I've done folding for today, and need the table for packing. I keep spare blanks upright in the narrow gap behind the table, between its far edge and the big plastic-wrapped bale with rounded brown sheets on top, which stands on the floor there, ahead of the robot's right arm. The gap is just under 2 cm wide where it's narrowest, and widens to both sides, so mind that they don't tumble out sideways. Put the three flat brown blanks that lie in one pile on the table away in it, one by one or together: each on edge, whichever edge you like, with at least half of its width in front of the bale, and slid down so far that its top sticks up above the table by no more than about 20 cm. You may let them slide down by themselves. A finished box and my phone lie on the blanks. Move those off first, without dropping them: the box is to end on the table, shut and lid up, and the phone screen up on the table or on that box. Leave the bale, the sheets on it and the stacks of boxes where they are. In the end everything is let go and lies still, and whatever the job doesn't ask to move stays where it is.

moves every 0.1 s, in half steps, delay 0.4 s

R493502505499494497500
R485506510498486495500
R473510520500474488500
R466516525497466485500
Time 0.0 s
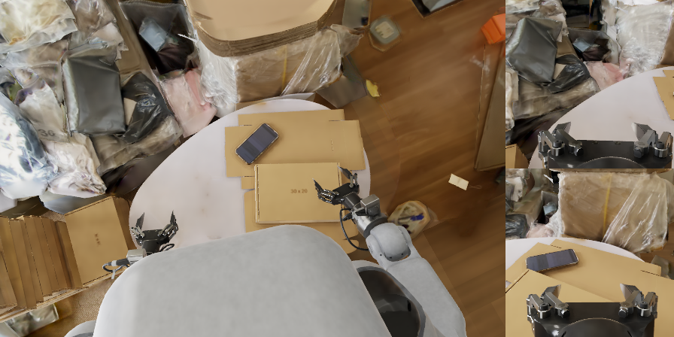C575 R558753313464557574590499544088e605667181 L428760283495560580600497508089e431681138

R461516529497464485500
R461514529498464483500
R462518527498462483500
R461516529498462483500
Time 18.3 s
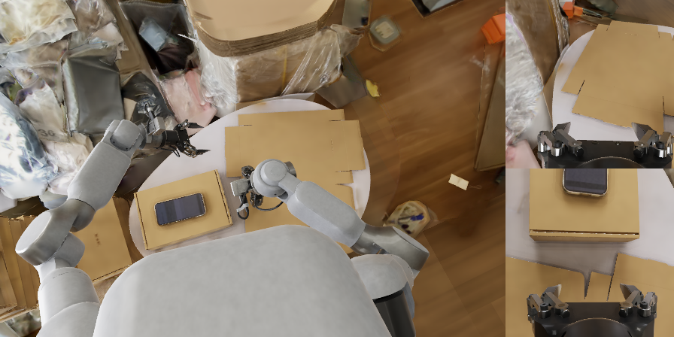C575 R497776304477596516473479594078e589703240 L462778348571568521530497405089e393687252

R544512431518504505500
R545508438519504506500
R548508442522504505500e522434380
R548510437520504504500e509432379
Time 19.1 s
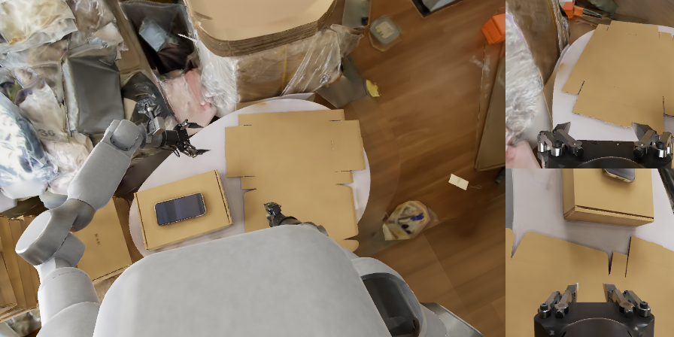C575 R514779283472585545480449584037e602685198 L462777348571568521530497405089e393687252

R553516436520504502500e490446442
R553516436520504502500
R551516436520504504500
R552518437520504504500
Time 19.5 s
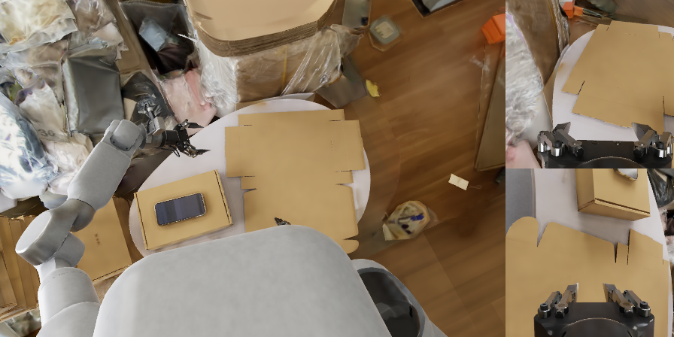C575 R522780273469574559485435574037e603672183 L462777348571568521530497405089e393687252

R553520436519504503500
R552520437521504503500
R552522437521504503500
R553524436519504503500
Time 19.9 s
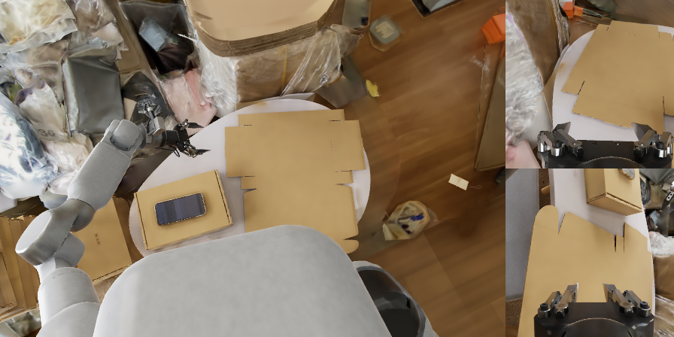C575 R532781262468562572490422562037e601665174 L462777348571568521530497405089e393687252

R546530445519504503500
R537536457517502502500
R527536467512502502500
R516524479
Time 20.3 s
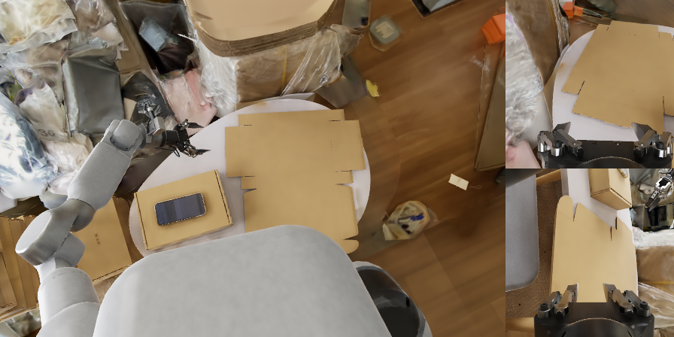C575 R541783251468547582495413549037e596665170 L462777348571568521530497405089e393687252

R504522489503500499500
R499522497504500500500
R501524498504500500500
R499520497
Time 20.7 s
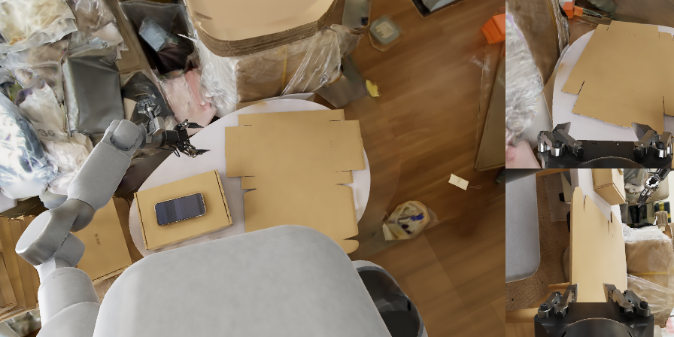C575 R547789244469539587498409541037e591672170 L462777348571568521530497405089e393687252

R499518497502500501500
R499516497
R499518497504500502500
R499516497
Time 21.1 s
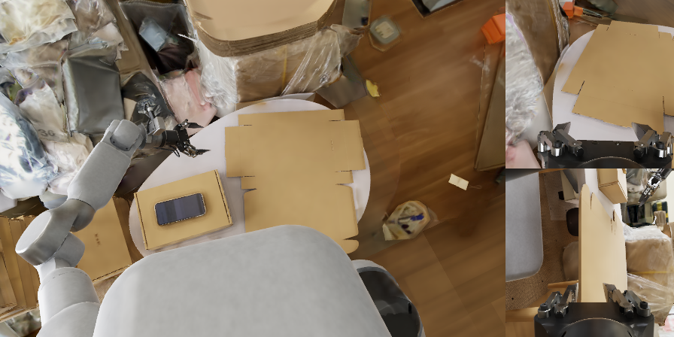C575 R548792244469537588498408538037e588676171 L462777348571568521530497405089e393687252

R496512498
R499504497
hold
hold
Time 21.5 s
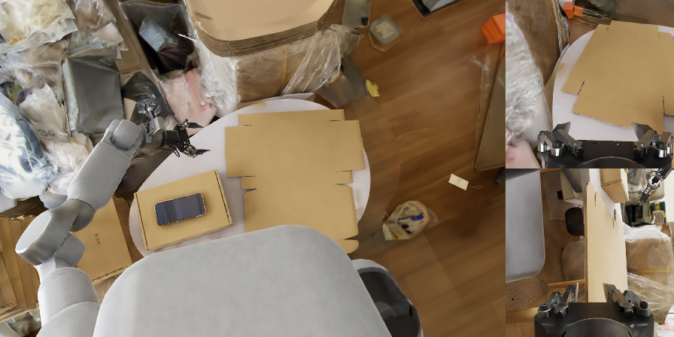C575 R548795244469535589499407536037e586680172 L462777348571568521530497405089e393687252

hold
R496500500
hold
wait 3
R490506522
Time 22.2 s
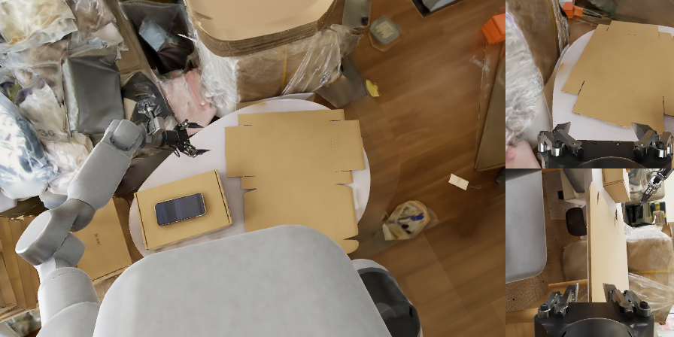C575 R548796244469535588499407536037e585681173 L462777348571568521530497405089e393687252

R481512544501502498500
R480508557
R486504556
R496504541502500501493
R500502530502500501493
R502500513500500500465
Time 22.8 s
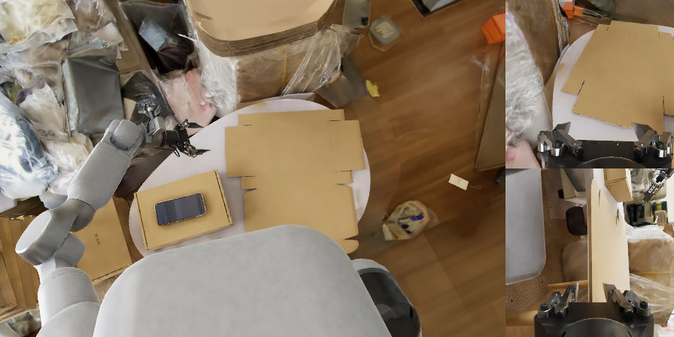C575 R545798250470535589499407536037e584683174 L462777348571568521530497405089e393687252

R503498504498500499469
R504490502500502500481e516492504
R504488500500502500484e519490503
R502474501500500500484
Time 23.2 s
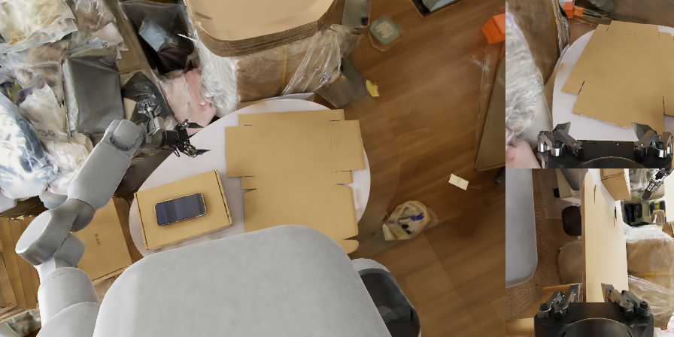C575 R543798256469534589499407535020e584685176 L462777348571568521530497405089e393687252

R499460502498500499485
R500436504
R501418507
R500410512
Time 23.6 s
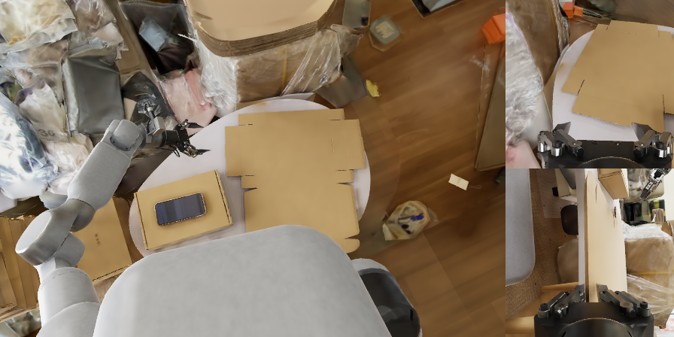C575 R544795256470534589499406535016e588682176 L462777348571568521530497405089e393687252

R498410517500500500487
R498408520500500500488
R498406520501500503489
R496396528497500501490
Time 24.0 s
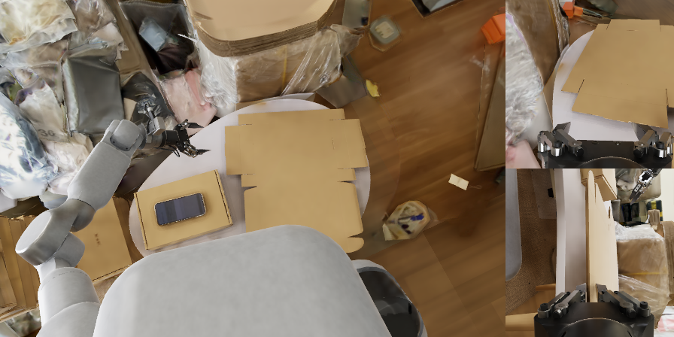C575 R544781257470535589498407536013e594671173 L462777348571568521530497405089e393687252

R497388535494500499491
R498380545490498501492
R500384550487498502493
R504386559484496500494
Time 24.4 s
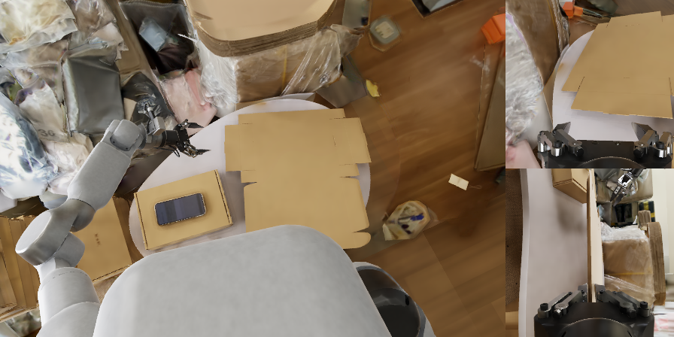C575 R544763261470536588498407537009e603655172 L462777348571568521530497405089e393687252

R509388564481494501494
R509392571479492500494
R508396573480490498495
R506400576480488498495
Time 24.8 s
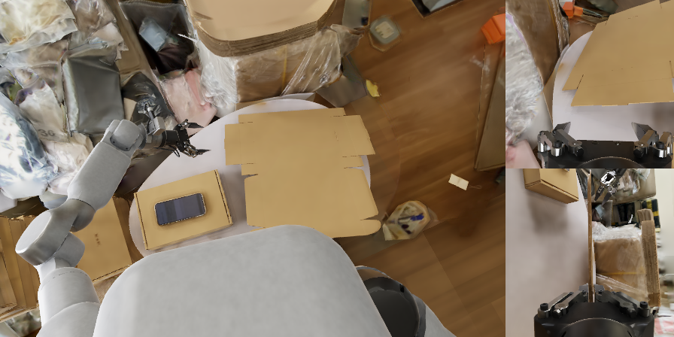C575 R546741270469545584497412547007e613634180 L462777348571568521530497405089e393687252

R507406579479488497495e449440438
R506408585481490494495e460494440
R504408593483490493494
R499412598483490493495
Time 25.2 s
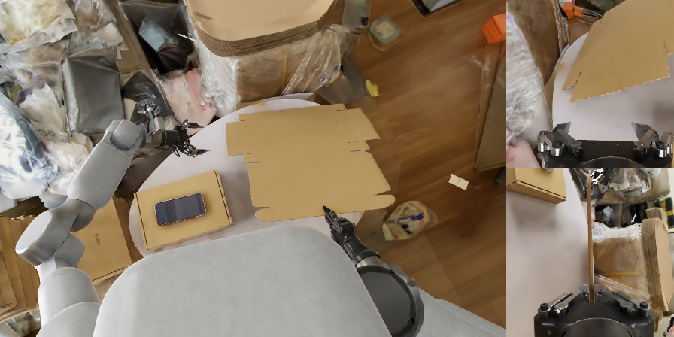C575 R549722285465558573494420560007e618613188 L462777348571568521530497405089e393687252

R494416599484490491495e556592565
R487422600484490491495e566606604
R487422604485492494495
R481430601485494494495
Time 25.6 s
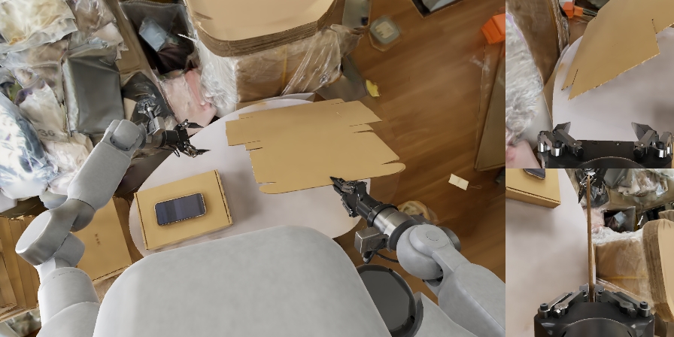C575 R551706302462570560488432572007e617613188 L462777348571568521530497405089e393687252

R480436599485496494495
R479448584487498495495
R482458575489500496495
R483462568489500496495
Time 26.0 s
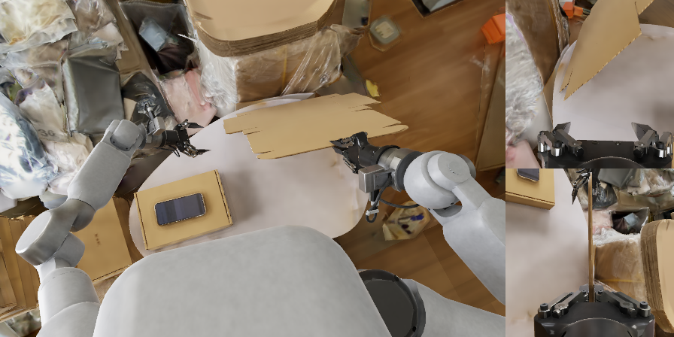C575 R548692321463580548481443580006e628626211 L462777348571568521530497405089e393687252

R481462569490500497495
R481464569489500499495
R482466567489502499495
R481464572490502497495
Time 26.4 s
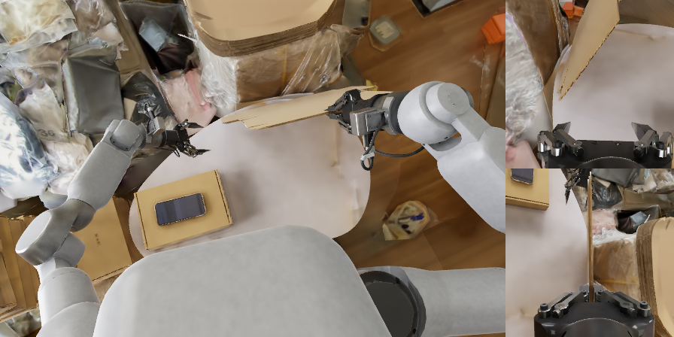C575 R544684336466586538478453586006e630629240 L462777348571568521530497405089e393687252

R479466573490502497495
R479466573490502497495
R481468572488502498495e453460582
R480470574488502498495e449450577
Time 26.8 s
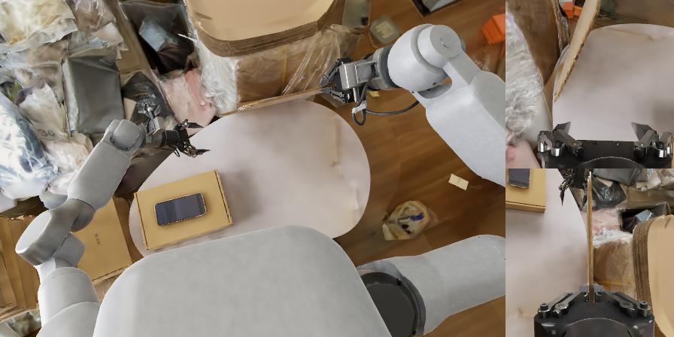C575 R540678348468590530477462590006e625628261 L462777348571568521530497405089e393687252

R486470572489504496495
R483472573490504497495
R481476572488502498495
R484480567488502498495e433446557
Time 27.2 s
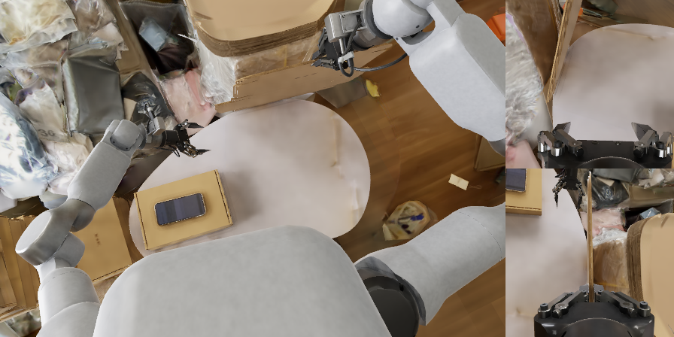C575 R535673361470593521476471593006e615623279 L462777348571568521530497405089e393687252

R491486545494504499495e456448531
R499484540496504498495
R495488538494502499495
R486490534494500499495
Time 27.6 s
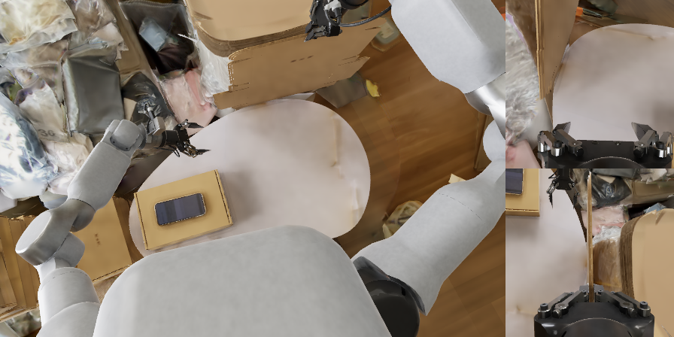C575 R531670374472595512476481595006e604616292 L462777348571568521530497405089e393687252

R494494528496500500495e461462517
R496494520496502500495e466458511
R500490521496502498495
R497490519
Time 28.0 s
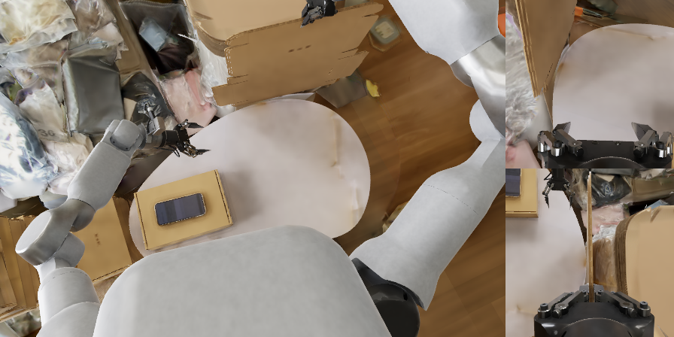C575 R530668382474596509477485596006e595609297 L462777348571568521530497405089e393687252

R494494515
R494496515497500501495e470474509
R493496512e466468509
R500492512
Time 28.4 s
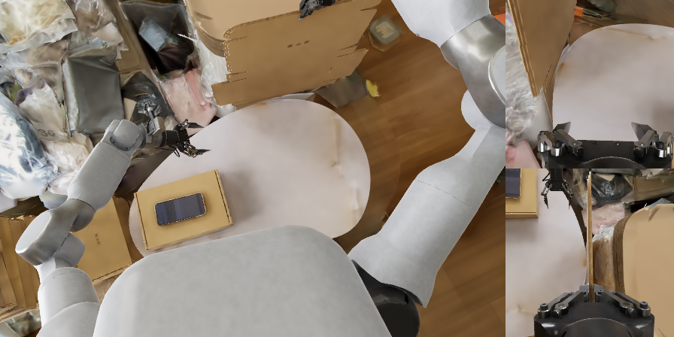C575 R529667385475597506477488597006e588604300 L462777348571568521530497405089e393687252

R502492505
R497496501
R496496500
R496496500
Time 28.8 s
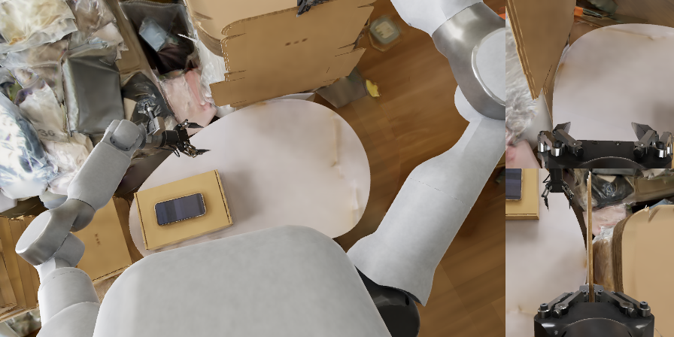C575 R529667388475597505477489597006e584601302 L462777348571568521530497405089e393687252

R496496500
R497496501
R497496501
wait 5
R499506502498500499495
R499512502
R498528504
R500538509496500498495e479494509
R499552515e469496515
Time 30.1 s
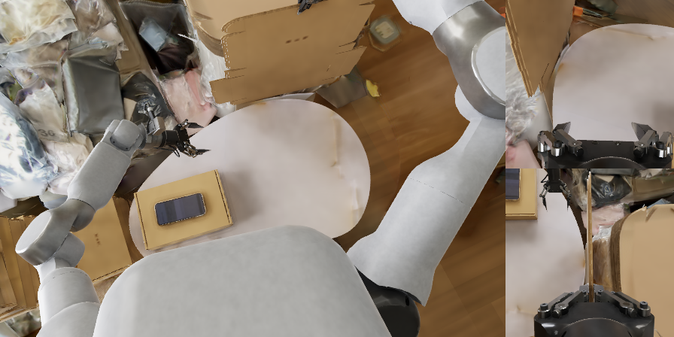C575 R528667388475597505477489597006e584601302 L462777348571568521530497405089e393687252

R502556522496502495495
R504566523
R500574521494502499495
R500574521e459528525
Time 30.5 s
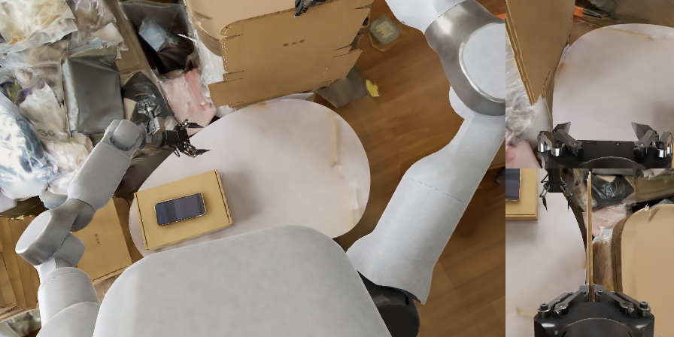C575 R526673389475597503476491597006e580602304 L462777348571568521530497405089e393687252

R501574519496500498495e460526524
R507574517497500496495
R505576516495502497495
R502576513
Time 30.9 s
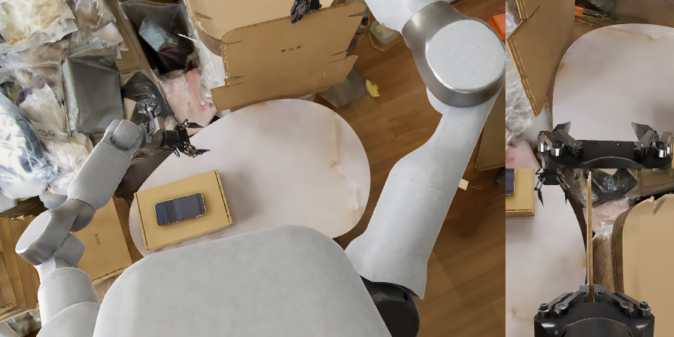C575 R525686394475597500477494597006e574607309 L462777348571568521530497405089e393687252

R504576509
R505574507
R502576505
R500576504496500498495e466540513
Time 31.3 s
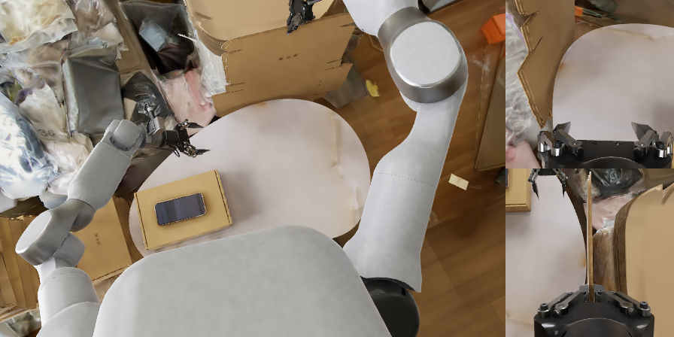C575 R525701397477597498477496597006e567614312 L462777348571568521530497405089e393687252

R502570505e465540510
R509546505
R511538504
R507536504
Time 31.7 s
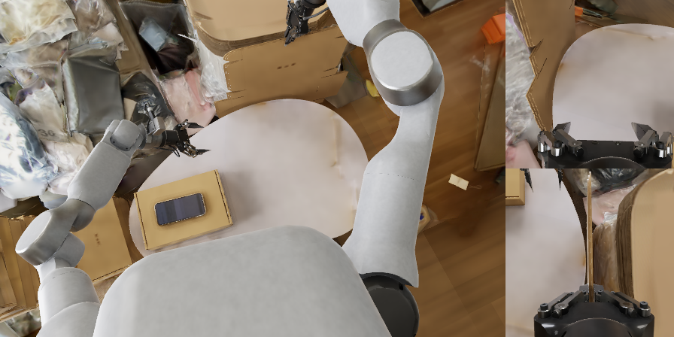C575 R524716398476597497477497597006e563621315 L462777348571568521530497405089e393687252

R504538502
R502530501
R504524502
R504520500
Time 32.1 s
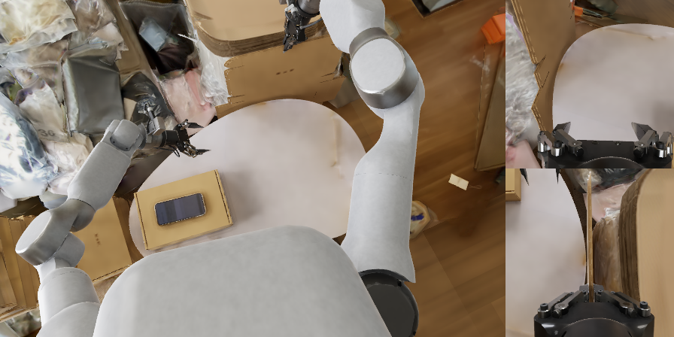C575 R525724399477597497477498597006e559627316 L462777348571568521530497405089e393687252

R503520499
R502518501
R500518500e480514503
R502516501e481512501
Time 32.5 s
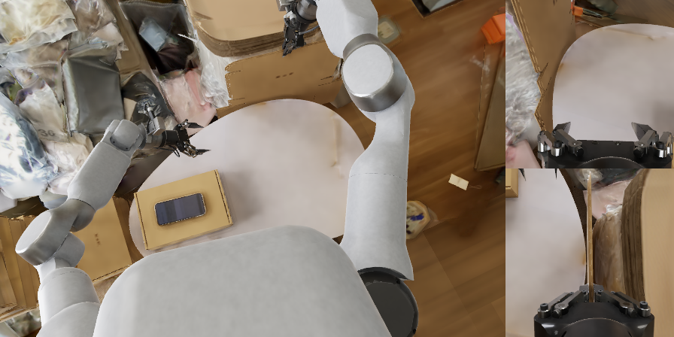C575 R525729399477597497477498597006e557631316 L462777348571568521530497405089e393687252

R509512500
R509506500
R507504499
R505504498
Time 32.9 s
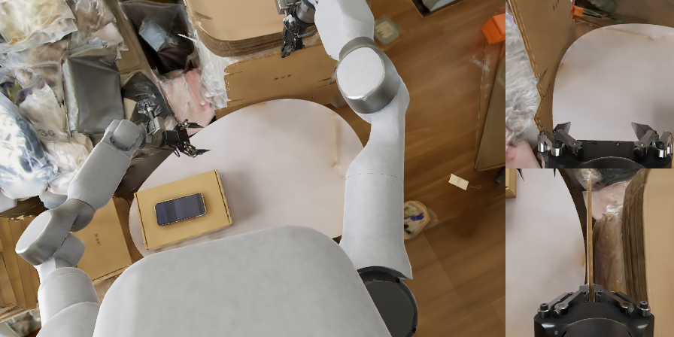C575 R524732399476597497477498597006e555633316 L462777348571568521530497405089e393687252

R505502498
R504502500e496506500
R504500500e493508501
hold
Re493506501
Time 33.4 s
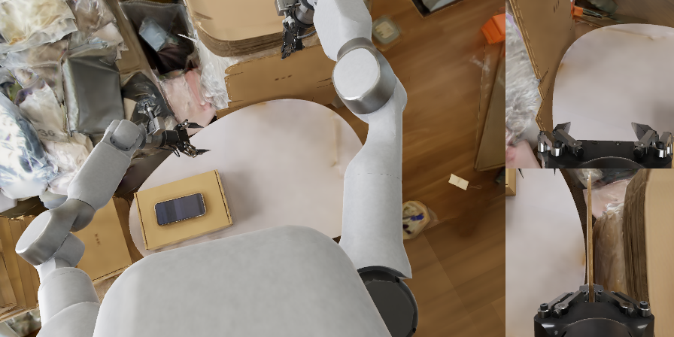C575 R525732399477597497477498597006e555633317 L462777348571568521530497405089e393687252

Re493506501
Re493508501
Re493508501
Re493508501
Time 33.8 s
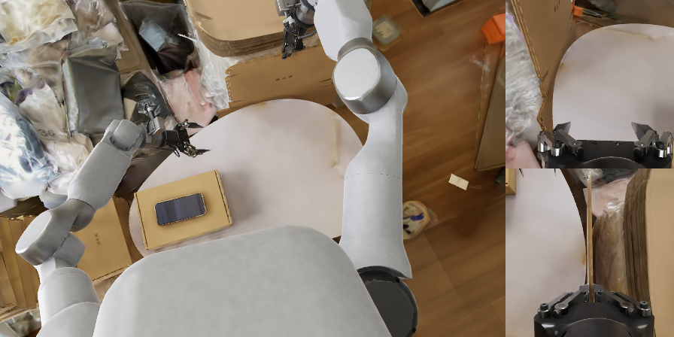C575 R525732399477597497477498597006e555633317 L462777348571568521530497405089e393687252

Re493508501
Re493508501
R500502500499500502525e493508501
R500502500498500499525e493508501
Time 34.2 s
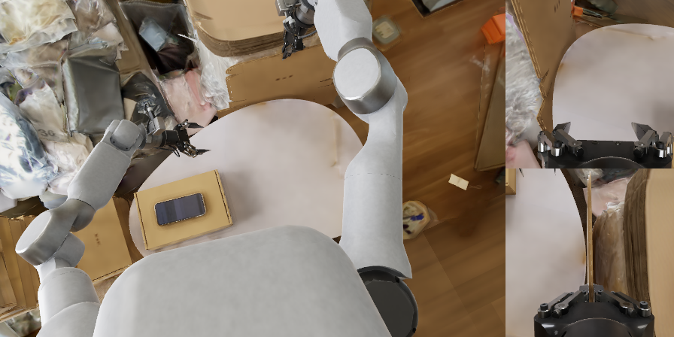C575 R525732399477597497477498597006e555633317 L462777348571568521530497405089e393687252

R503502499499500497521
R495504497499500502506
hold
hold
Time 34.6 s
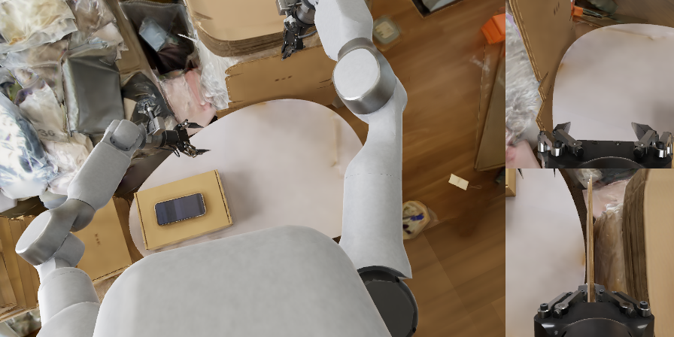C575 R526732400478597497477498597025e555633317 L462777348571568521530497405089e393687252

hold
hold
R501472494500500500520
R501444489500500500520
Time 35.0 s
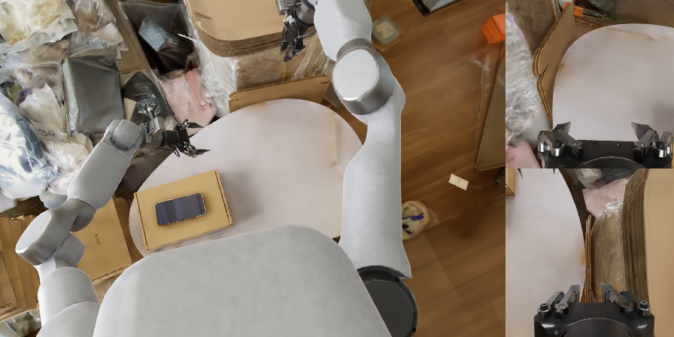C575 R525732400477597497477498597030e555634317 L462777348571568521530497405089e393687252

R508414473500500500540
R510406448500498500540
R512408427500498500531
R508420413500496500514
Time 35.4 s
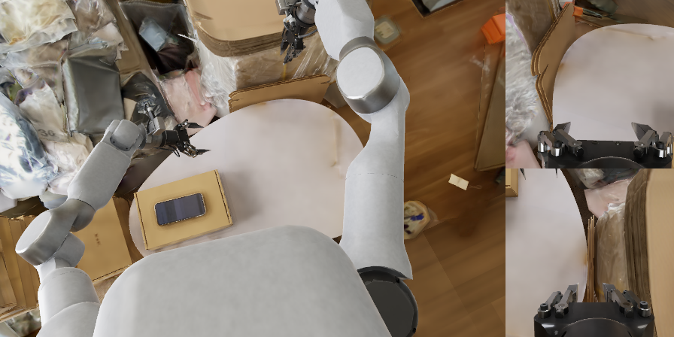C575 R526727399477597496478498597046e560627315 L462777348571568521530497405089e393687252

R501458439
R496488475e508476489
R498504495e493490501
hold
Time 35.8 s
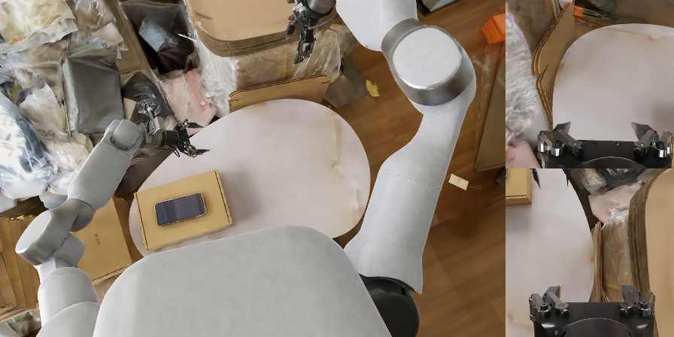C575 R530709387477597497478498598087e573611310 L462777348571568521530497405089e393687252

hold
hold
hold
hold
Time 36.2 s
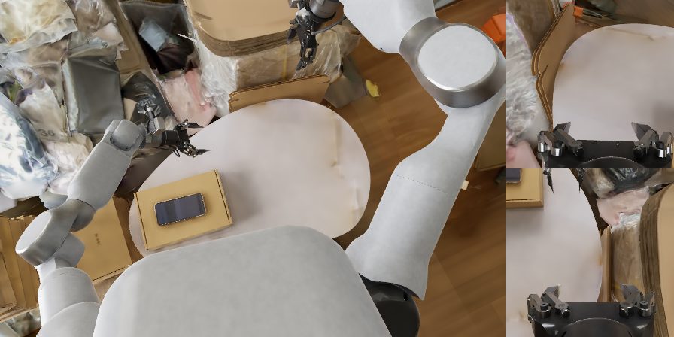C575 R529707383477597496477498597087e577605307 L462777348571568521530497405089e393687252

hold
hold
hold
hold
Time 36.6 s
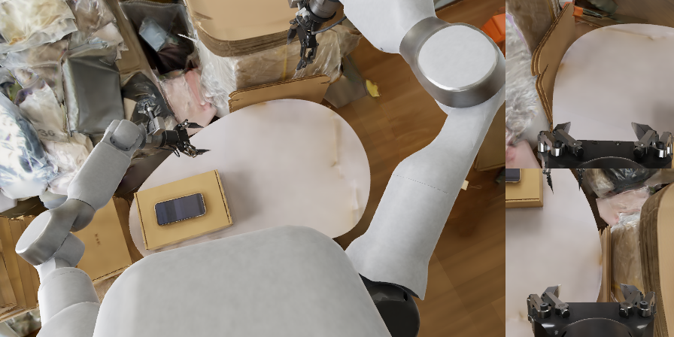C575 R529707384477597496477498597087e577605307 L462777348571568521530497405089e393687252

hold
hold
hold
hold
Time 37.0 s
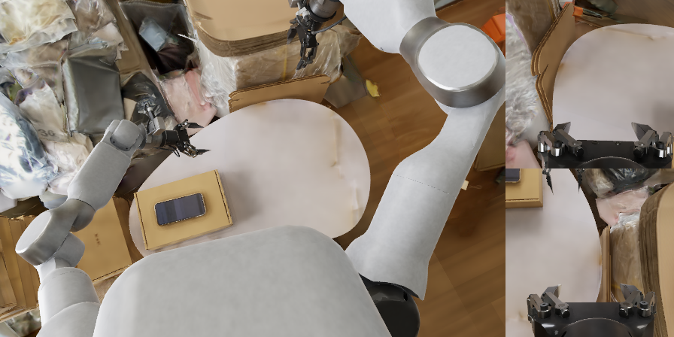C575 R529707384477597496477498597087e577605307 L462777348571568521530497405089e393687252

hold
hold
hold
hold
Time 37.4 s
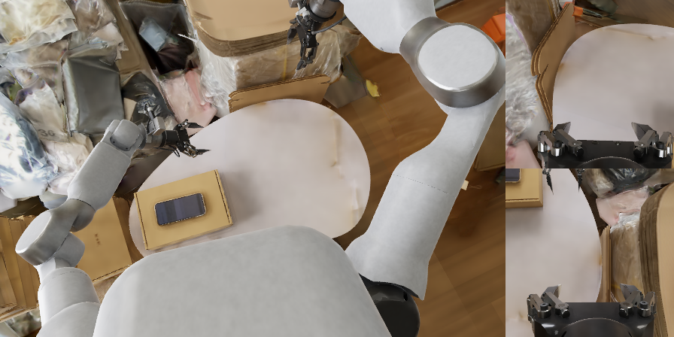C575 R529707384477597496477498597087e577605307 L462777348571568521530497405089e393687252

done
